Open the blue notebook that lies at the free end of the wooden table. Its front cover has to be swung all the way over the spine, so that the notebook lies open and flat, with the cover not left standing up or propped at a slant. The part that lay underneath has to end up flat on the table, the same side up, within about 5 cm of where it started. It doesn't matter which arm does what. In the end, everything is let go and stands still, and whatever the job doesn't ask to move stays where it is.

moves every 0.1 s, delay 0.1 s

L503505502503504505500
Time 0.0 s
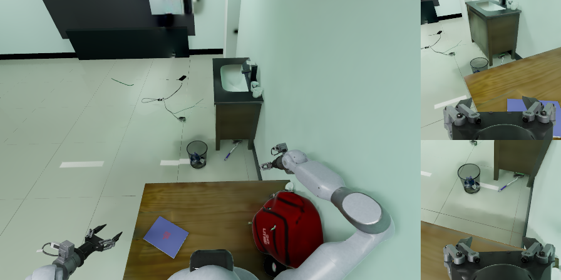C546 R577742426486583554596498528090e611646306 L385736338532555577592501461090e391709195

L506510503506508510500
L507510501505507507500e503493496
L507510501505507507500e502493496
L506514501505507509500
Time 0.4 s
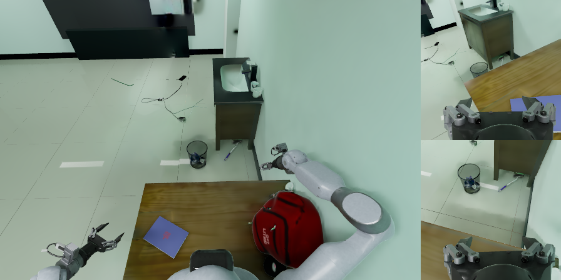C546 R577742426486583554596498528090e611646306 L387739339534552578586516452090e392708194

L507514501505507508500
L509513501505507507500
L508513501505506508500
L507514501505506508500
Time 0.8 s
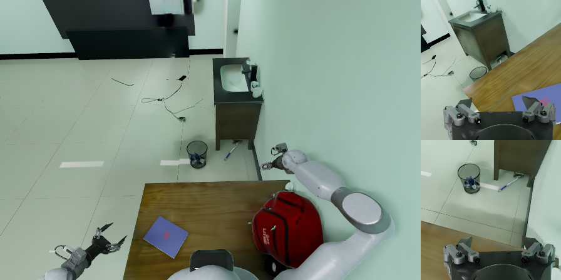C546 R577742426486583554596498528090e611646306 L390745340535550579577533445090e393709193

L507509501503505505500
L506509501503505504500
L506511502505505506500
L507514502505506507500
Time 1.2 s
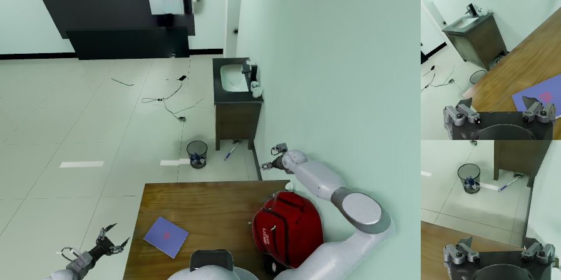C546 R577742426486583554596498528090e611646306 L393748340537549579570541442090e393710193

L506512500504505506500
L505512500504504506500
L506513500504505506500
L507514501504506506500
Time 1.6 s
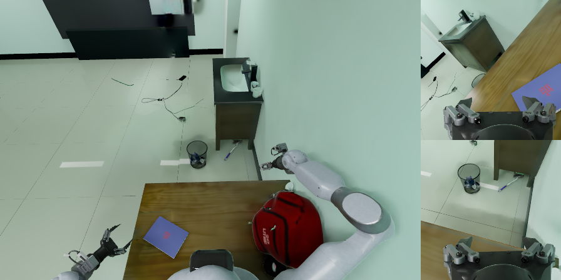C546 R577742426486583554596498528090e611646306 L396753340539547579561552440090e394711193

L506513501504505506500
L507512501504505506500
L507513500504505506500
L506514500504505506500
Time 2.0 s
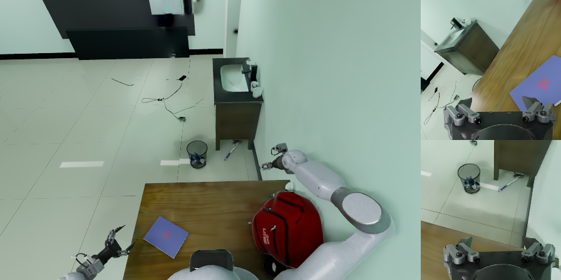C546 R577742426486583554596498528090e611646306 L399759340541546579549562439090e395714193

L507514500504505506500
L507513500505505506500
L507513500505505506500
L506514500504505506500
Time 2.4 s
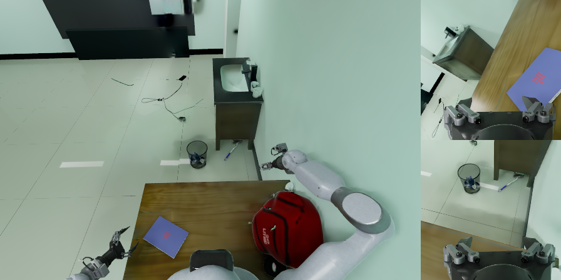C546 R577742426486583554596498528090e611646306 L401763340543544579539570440090e396717194

L507513500504505506500
L504508500503503503500
L504508500503503503500
L505511499504504505500
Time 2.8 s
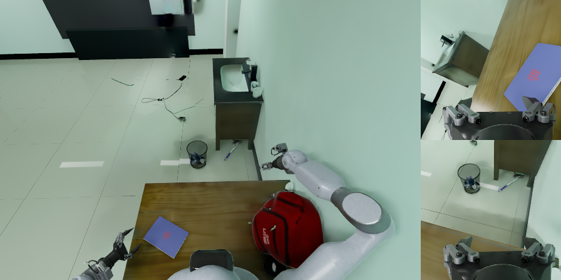C546 R577742426486583554596498528090e611646306 L404768340545543578528576442090e397721195

L507513499504505506500
L507513500504505506500
L507513500505505506500
L507513499505505506500
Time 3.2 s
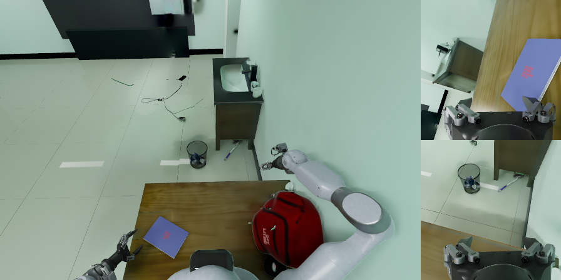C546 R577742426486583554596498528090e611646306 L407773339547542578516582445090e398724195

L507512499504505506500e497500502
L507510500504505505500e492494502
L506510498501504504500
L504509498501503503500
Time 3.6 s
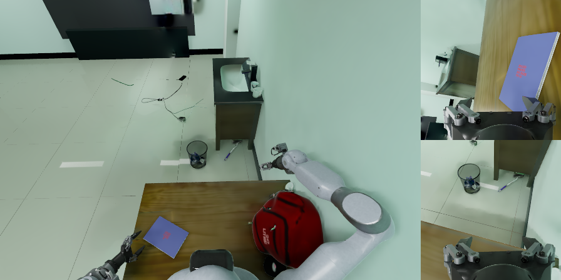C546 R577742426486583554596498528090e611646306 L409776339548542577508585448090e398725196

L505507499503503504500e492492501
L504508499503503504500e488488501
L505510497501504504500
L504509498502503503500
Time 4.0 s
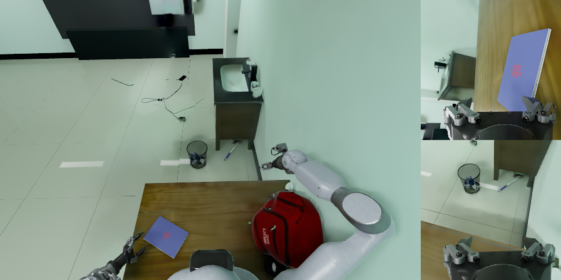C546 R577742426486583554596498528090e611646306 L411779338550542576500588452090e395722197

L504506500502503503500e488488503
L503506499502502502500e482480504
L503506497
L502507497500501502500
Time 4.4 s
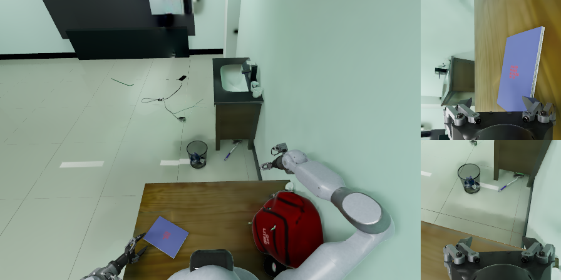C546 R577742426486583554596498528090e611646306 L412781338551541576496589455090e391718198

L502504499501502503500e485483505
L503504500502502502500e480478507
L504508497500503503500
L503508496500502502500
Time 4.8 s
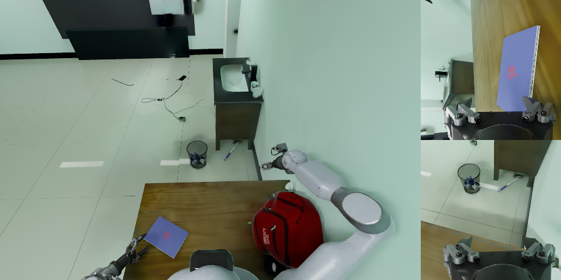C546 R577742426486583554596498528090e611646306 L413782338551541575490590457090e387713200

L502505498502502502500e485484508
L502505499502502503500e480479511
L504508496500503503500
L504506497501503502500
